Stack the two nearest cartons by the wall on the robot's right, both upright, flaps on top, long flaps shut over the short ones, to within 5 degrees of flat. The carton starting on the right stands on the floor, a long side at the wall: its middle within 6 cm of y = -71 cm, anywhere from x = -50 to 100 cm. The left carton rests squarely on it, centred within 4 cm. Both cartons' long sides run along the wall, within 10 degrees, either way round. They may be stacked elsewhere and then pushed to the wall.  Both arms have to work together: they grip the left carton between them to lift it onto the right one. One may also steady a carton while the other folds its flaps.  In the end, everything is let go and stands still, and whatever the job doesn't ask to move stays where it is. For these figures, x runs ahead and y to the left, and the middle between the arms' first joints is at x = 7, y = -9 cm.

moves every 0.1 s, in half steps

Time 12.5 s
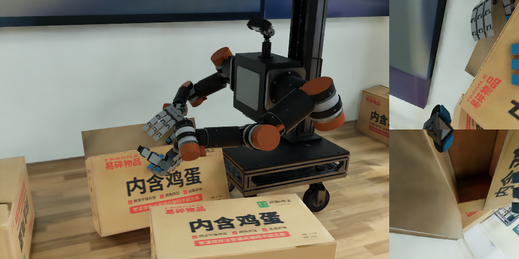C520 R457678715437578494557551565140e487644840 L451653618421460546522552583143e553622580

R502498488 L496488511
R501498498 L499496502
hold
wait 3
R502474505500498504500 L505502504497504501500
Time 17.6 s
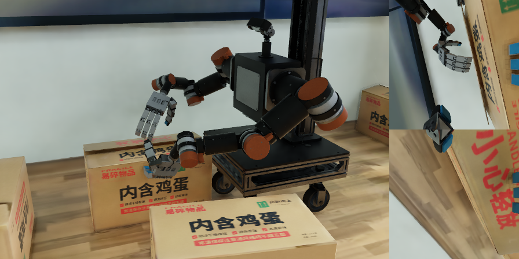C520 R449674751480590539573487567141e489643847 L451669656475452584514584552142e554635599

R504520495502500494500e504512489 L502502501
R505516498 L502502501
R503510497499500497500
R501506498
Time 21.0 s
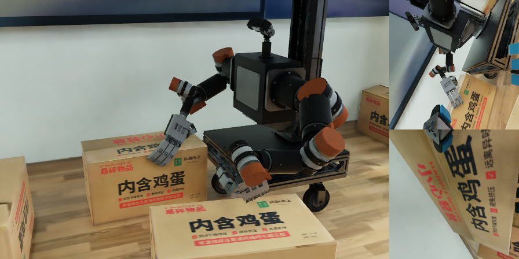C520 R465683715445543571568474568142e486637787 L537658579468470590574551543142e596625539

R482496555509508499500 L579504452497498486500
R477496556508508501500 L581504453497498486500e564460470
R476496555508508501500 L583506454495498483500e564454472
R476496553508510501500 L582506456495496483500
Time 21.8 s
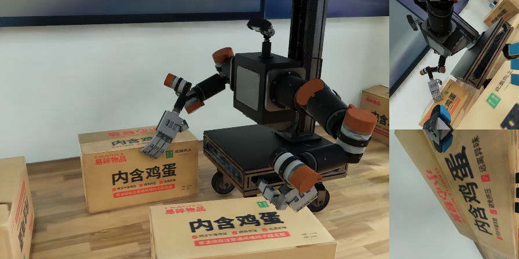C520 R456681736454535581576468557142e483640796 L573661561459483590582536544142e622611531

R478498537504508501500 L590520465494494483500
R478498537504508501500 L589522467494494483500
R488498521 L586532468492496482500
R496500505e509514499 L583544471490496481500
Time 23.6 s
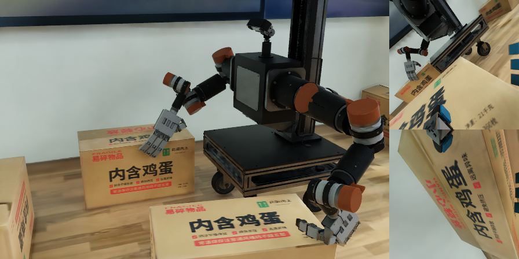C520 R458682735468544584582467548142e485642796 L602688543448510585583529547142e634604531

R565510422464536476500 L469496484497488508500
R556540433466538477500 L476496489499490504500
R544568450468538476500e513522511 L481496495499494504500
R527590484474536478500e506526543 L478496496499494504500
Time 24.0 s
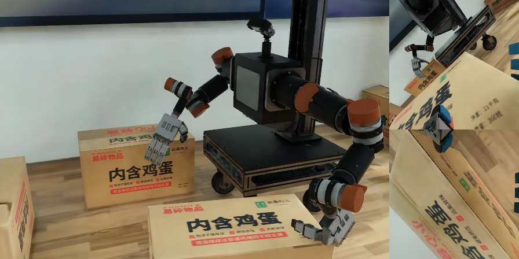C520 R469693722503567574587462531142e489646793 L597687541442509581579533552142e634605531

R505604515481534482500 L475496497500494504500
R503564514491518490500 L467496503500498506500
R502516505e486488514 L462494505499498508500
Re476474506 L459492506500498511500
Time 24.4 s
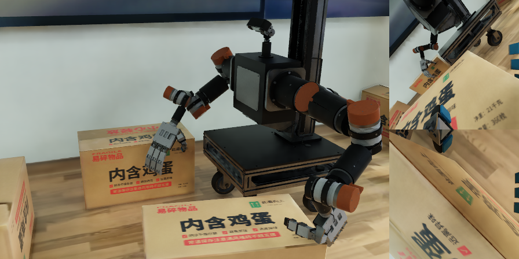C520 R470703724515571568588458524142e490650800 L590686541440506580576537554145e632606531

R494500504 L457492508500500511500
L452492510501502513500
L447492510501502513500
Re486484503 L447492510501502513500
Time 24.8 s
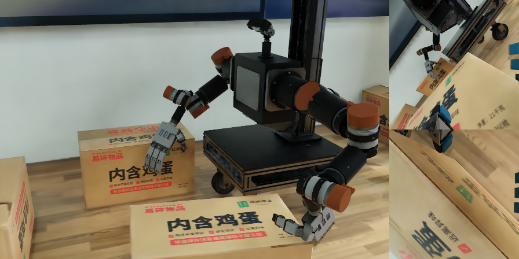C520 R470703724515571569588458524142e489649800 L579685543440500580572543554145e630609531

Re484482503 L445490512501502515500
L446492512501502515500
L446492512501504515500
L451492512500504513500
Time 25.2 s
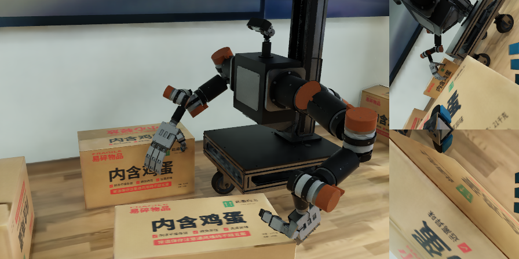C520 R470703724515571569588459524142e488647800 L568683546443493582569550552145e626612531

L455492511500504513500
L457492512500504513500
L459494513500504511500
L493498506500508504500
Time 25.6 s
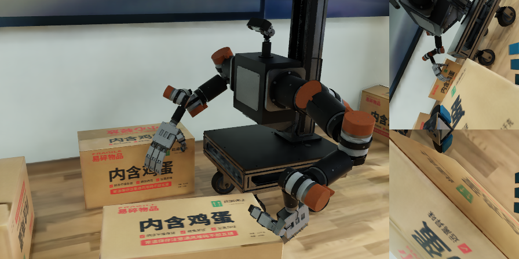C520 R470703724515571569588458524142e487647801 L561682548447489584566556550144e624614531

Re491490501 L526500499501510498500
Re491490501 L534496493500508496500
L533490491500508496500
L531478486499506497500
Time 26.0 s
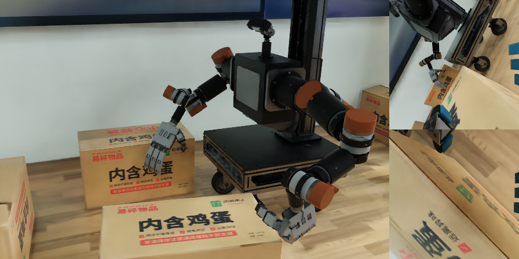C520 R469703724515571569588459524142e486646801 L567680547452490587571554545144e625612531

L528468481496504499500
L531462479496506499500
L532460478498506499500
L524460475497504501500
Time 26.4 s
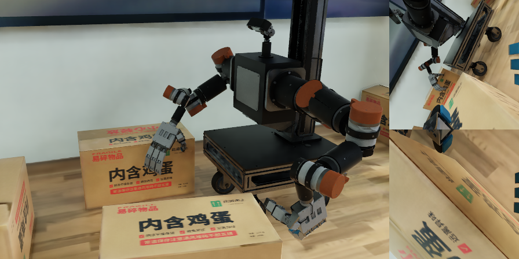C520 R470703724515571569588458524142e486645801 L574672542456492589573554541144e628606530

L519458473495504502500
L505454470492504510500
L492452465490502516500
L484452462488502515500
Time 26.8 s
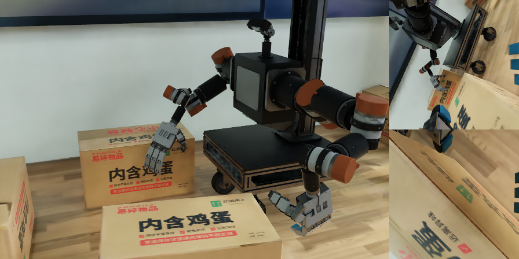C520 R470703724515571569588458524142e486645801 L575662536459494591570562535144e631602530

L482452461487502517500
L478462462489502519500
L474472461487502517500
L467486462486502516500
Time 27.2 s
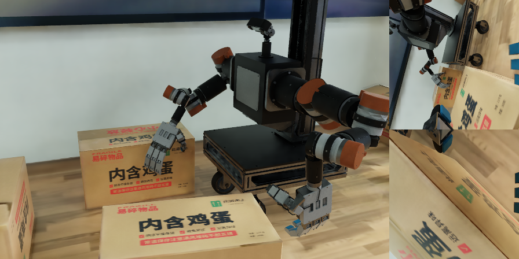C520 R470703724515571569588458524142e486645801 L569655527461498592561574528144e631600530

L463496463486504516500
L463504463486504514500
L460508464486502514500
L455518466484504513500
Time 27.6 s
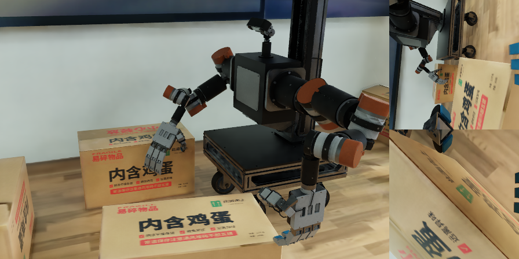C520 R470703724515571569588458524142e486645801 L561657519464504593554583517145e627602530

L452526469485506512500
L448532472487506512500
L445536476487506512500
L445542482488504510500e465544502
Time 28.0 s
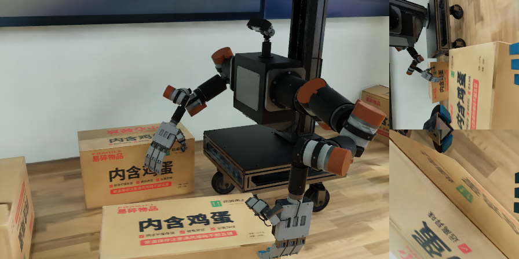C520 R470703724515571569588458524142e486645801 L549664513467512594546589505145e621608530

L441544487490504509500e464548504
L441550491492504510500
L437546496491504512500
L441550499490506509500
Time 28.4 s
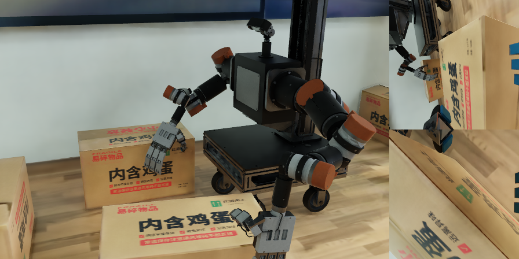C520 R470703724515571569588458524142e486645801 L537675511469516594539592497145e613617531

L438550501490504509500
L437550502490504509500
L439552503490504509500
L440550506490504509500
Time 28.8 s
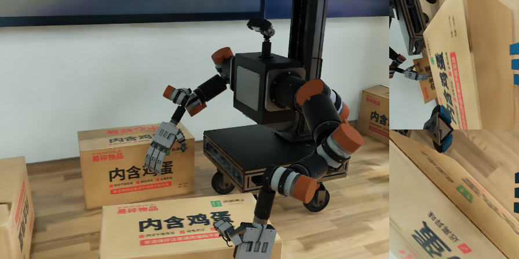C520 R470703724515571569588458524142e486645801 L523686511471522593533594488145e605624535

L442550506490504509500
L442550506490502509500
L443548509490502509500
L457538508492502505500
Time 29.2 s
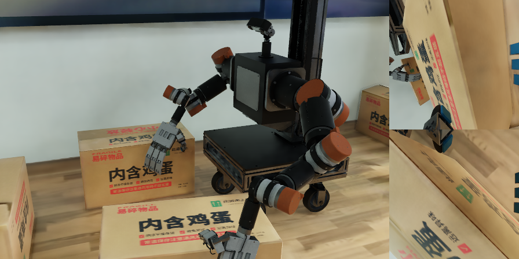C520 R470703724515571569588458524142e486645801 L511696512471527592526594480145e598630539

L470528506494502504500
L484512503
L497504501
hold
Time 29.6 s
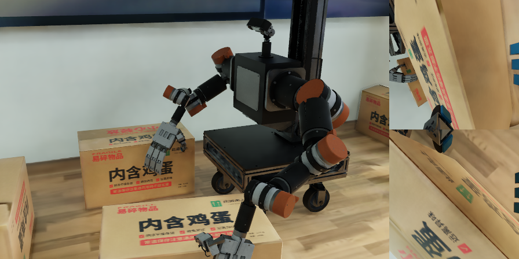C520 R470703724515571569588458524142e486645801 L509699512471529591525594478145e595631541

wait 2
L493504506504498501500
L490510511507496505500
L486514514509496505500
L487520517511494506500
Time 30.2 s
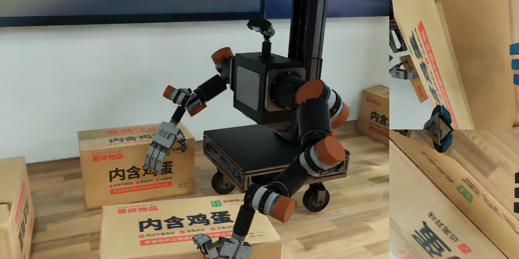C520 R470703724515571569588458524142e486645801 L506701515468523592522596484145e594633542

L491512518509496505500
L500508517506500500500
L500502517506502500500
L502500518507502498500
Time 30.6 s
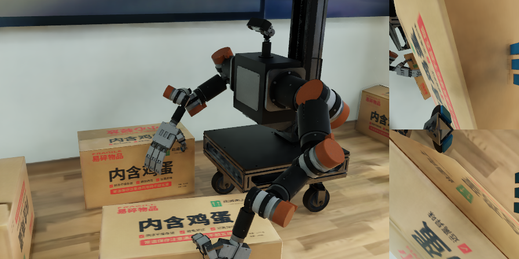C520 R470703724515571569588458524142e486645801 L506702518467517593521597489145e594635543

L501500520510502497500
L500498523511500498500
L495498530513498499500
L496500535513498499500
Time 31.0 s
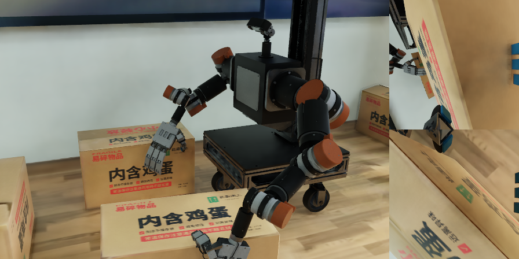C520 R470703724515571569588458524142e486645801 L506702524467509594523597498145e592635543

L493500542516496497500
L491500548518498496500
L486500550516498497500
L483500551516498497500
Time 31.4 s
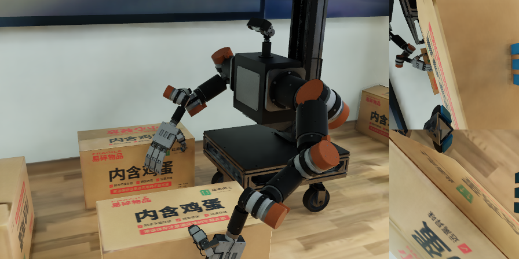C520 R470703724515571569588458524142e486645801 L503702534465498594525596511145e590636545

L484502554516500497500
L479500552515498499500
L478502554513500499500
L477502556511500498500
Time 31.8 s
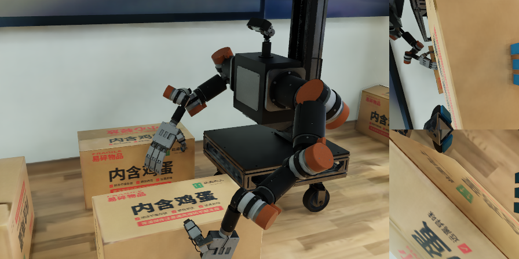C520 R470703724515571569588458524142e486645801 L499702546464489593526594522145e587638549

L476502555511498498500
L474504554511500500500
L471502555511502500500
L470500557511500500500
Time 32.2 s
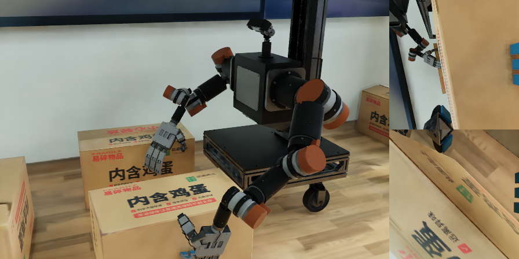C520 R470703724515571569588458524142e486645801 L493703558463481591527592530145e583640553

L468500557508500501500
L470502557506502502500
L470500559506502502500
L470502559506502502500
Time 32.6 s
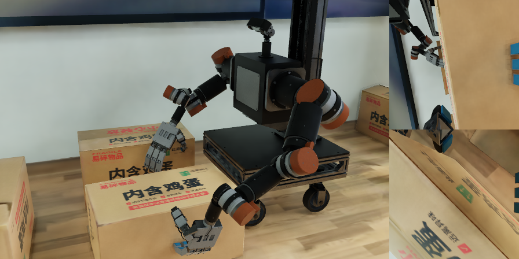C520 R470703724515571569588458524142e486645801 L486703570464476590526590534145e579642558

L469500561504504501500
L469500561503504503500
L470500557
L474500554501504503500
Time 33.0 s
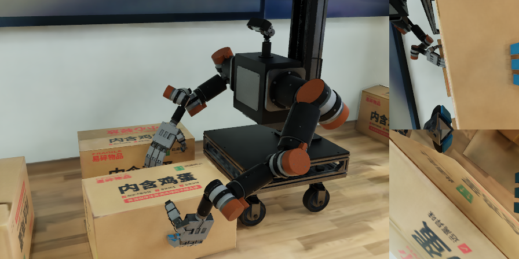C520 R470703724515571569588458524142e486645801 L480703582467474591525590535144e574643563

L475500550500504504500
L476498549501502503500
L484500539501502503500
L485498529
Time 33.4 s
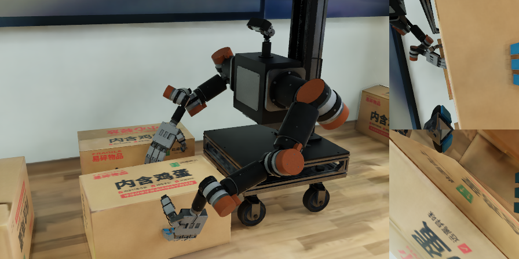C520 R470703724515571569588458524142e486645801 L475703591469473591523591535144e571644567

L493500514
L499500504
hold
hold
R492510488492504497500 L503502499503500499500
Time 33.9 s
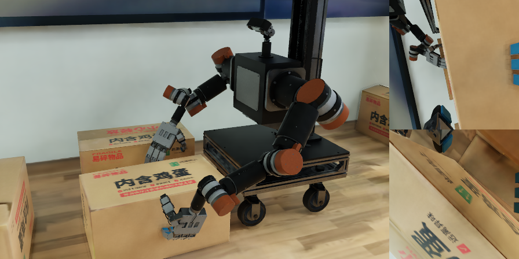C520 R469704723515572568588458524142e486646801 L475703592469472591523591535144e571644568

R483520477487506495500 L505504498503498497500
R479530469482508496500 L506504496505496498500
R476536461477510494500 L510506497506496496500
R486530469477508492500 L510508495507494494500
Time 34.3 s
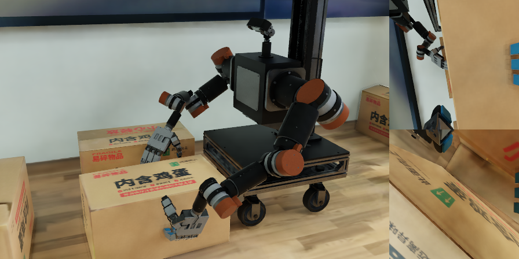C520 R465710716522581555587459525142e489649803 L476704592465470589525588540144e572644568

R498520478480506491500 L508508495506494496500
R504512482482504491500e501508520 L508506495506496496500
R507506486482504491500e501504522 L510506495506496496500
R505496487486502493500 L507504494505494498500
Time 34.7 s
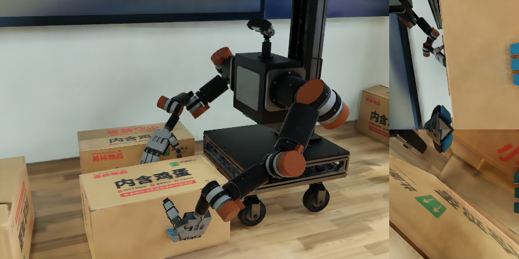C520 R466712712529586542585457529142e490651807 L478706590461467586526586545144e573645567

R505488487488500493500 L505504491
R505482487489500496500 L503504491503498499500
R505480487489500496500 L502502490503496499500
R506476485489500496500 L500500487
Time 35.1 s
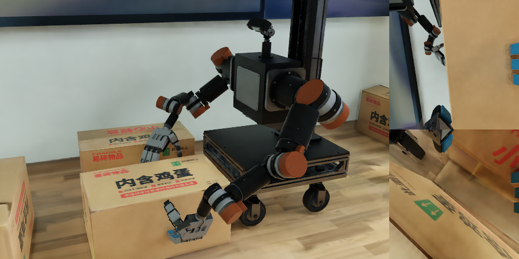C520 R466708709532588535584456533141e490652809 L479706588459466585525585546144e574646567

R506476485489500496500 L502502488502496501500
R506472483488500498500 L502502488503494499500
R508468479488500498500 L503504486
R508464477489498496500 L501502485502496501500
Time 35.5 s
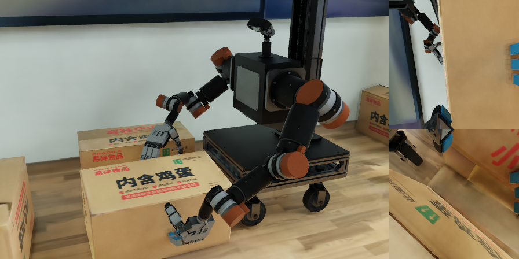C520 R468701705534590527583457536141e490652810 L480707585456465583524584548144e575646566

R506464477489498496500 L501502485502494501500
R507464475487498495500 L502502484503494499500
R509464476487498495500 L502502484
R509466476489500496500 L502502484500494500500
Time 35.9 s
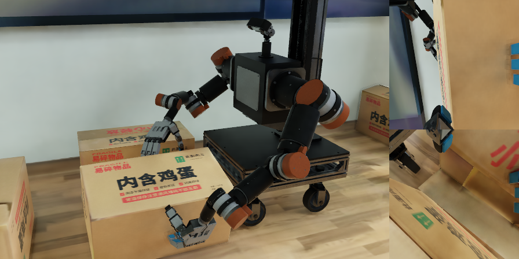C520 R469694700537591520581458541140e489651809 L480708582453464581523583550145e575646565

R508466473489498496500 L502504482501492498500
R508468471489498496500 L506506483
R510468474489498496500 L504504482502496501500
R510468472489498496500 L502502482503494499500
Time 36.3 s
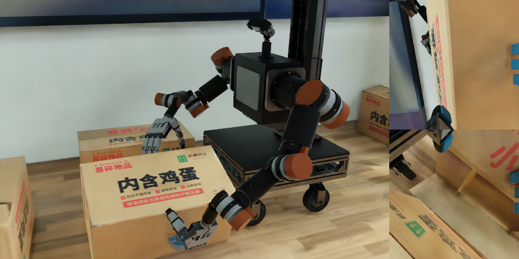C520 R471687694539591512579459546141e489650807 L481709578450464578521583552145e577647564

R509470469491498495500 L504500482
R512472468491498495500 L505498481498498499500
R512472468489498496500e509506482 L506498479498496499500
R512472466489496496500e509506480 L512488462496498499500
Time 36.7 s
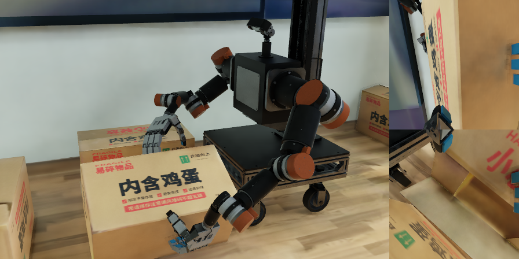C520 R473681687542590506577461551142e489650804 L482708573447465578521583552145e578646561

R516472463489496494500 L517478447494502498500
R515472461488498493500 L523468432492504499500
R515472459488498493500 L526460422489502500500
R520478458488498493500 L528454419487502500500
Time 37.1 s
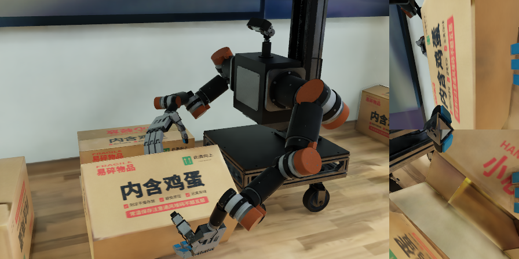C520 R477675679547589499574462556142e490650799 L487700559449471581523586545145e581640554

R522482457486498493500 L529452421487504500500
R525486454483498494500 L524442430489504500500
R526490452482500496500 L521436437491502501500
R533498450477502498500 L513424454497502503500
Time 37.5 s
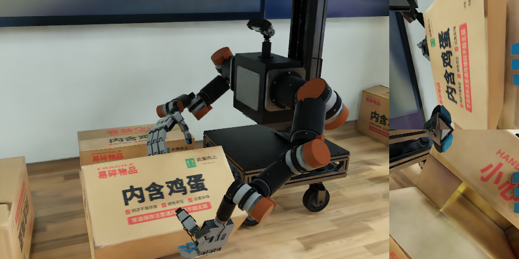C520 R482671668550586486572468561142e493650794 L493688545452476584524589539144e583632547

R538502448472504500500 L505412470500504504500
R537508452477502500500 L495408483502504507500
R536504449480500501500e509490465 L492410493502504507500
R534496449485498501500 L484418509504506508500
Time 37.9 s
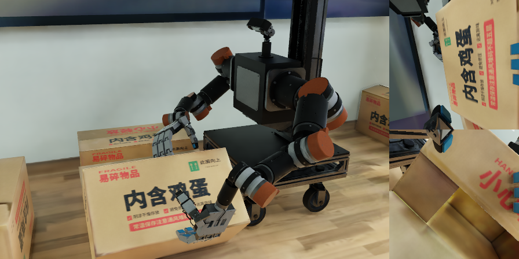C520 R490671657550582471573479565142e494648789 L492669542456472585521589540144e583625544

R538488450490496498500 L476422523505506508500
R534486453494496500500 L476428530506504507500
R534486453494494500500 L476432530504504506500
R530484458496494499500 L478440530504506508500
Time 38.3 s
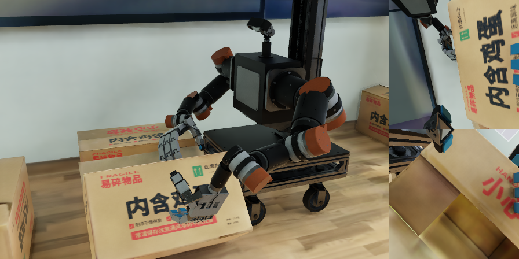C520 R497668647552579468571481568142e497644779 L487653548460467586518589543144e579620545

R525484460500494500500 L478446530504506508500
R525484462501494498500 L481448529504504506500
R524484464502494501500 L481448529502504505500e480498514
R519488473502496501500 L483462524502502505500e481500512
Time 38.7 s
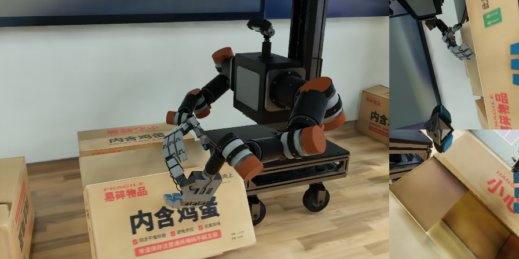C520 R502665639554579471567480571142e499638770 L483643555465463586516588544144e576618546

R513490481500496500500 L487472519
R506496489 L495486509
L499496502
hold
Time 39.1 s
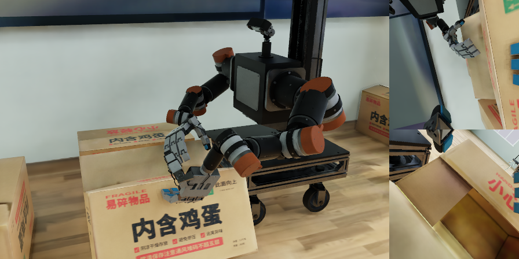C520 R503664637555579471566480572142e499634768 L481640556465462586515588545144e575618547

hold
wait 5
R493480508494502498500 L498500499499502504500
R486458514491502497500 L497502497496502505500
R476438519485504494500 L496502494494502504500
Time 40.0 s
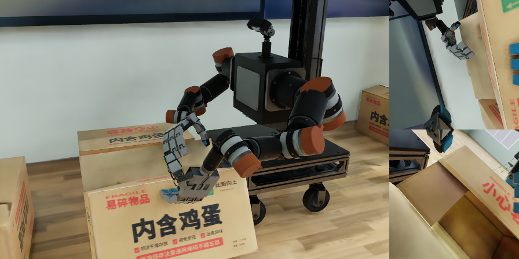C520 R501658639555576467567483572142e496635771 L481640556467463587513589543144e575618547

R471424521479506494500 L496502494492502505500
R469422525479508494500 L502504490493502506500
R469424525481510495500 L507510486493502506500
R471432526482512491500 L515514476493500506500
